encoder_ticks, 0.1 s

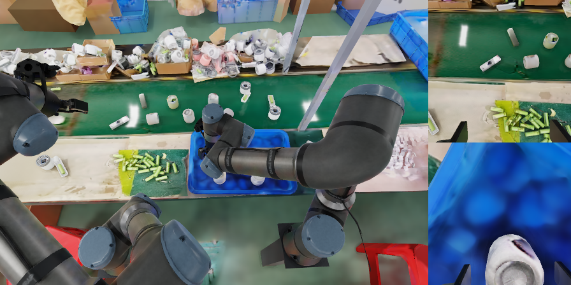R joints -35 -104 -119 -47 90 24, 392 -26 49, 0 0 -100, 50 -86 0, 88. L joints -44 -52 -110 -86 70 41, 370 413 426, 48 1 -88, 2 -100 0, 88. Camera -98 -22 975, 51 -1 -86, -5 -100 -2
1649,863,697,1511,3071,2324,88,1549,1453,791,1071,2848,2517,88

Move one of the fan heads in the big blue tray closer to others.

1649,863,697,1511,3071,2323,84,1549,1453,791,1071,2848,2517,88
